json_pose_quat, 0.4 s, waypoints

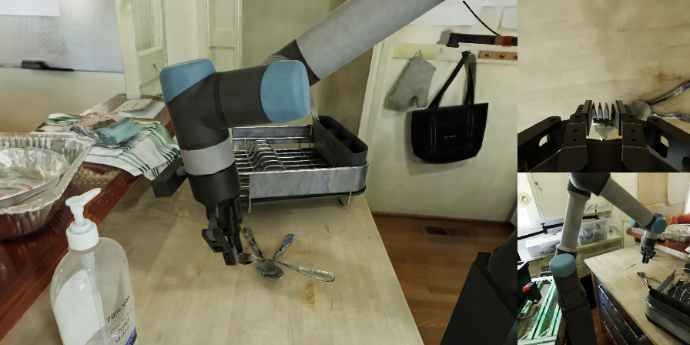R 530 29 88, -23 3 -97, -13 -99 0, 25. Camera 474 492 461, 4 -90 -44, -100 -6 4
{"arm": {"position": [0.530, 0.029, 0.088], "rotation": [0.007, -0.991, 0.065, 0.117], "gripper": 0.025}}

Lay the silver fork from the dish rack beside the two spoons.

{"arm": {"position": [0.529, 0.029, 0.061], "rotation": [0.007, -0.991, 0.066, 0.120], "gripper": 0.000}}
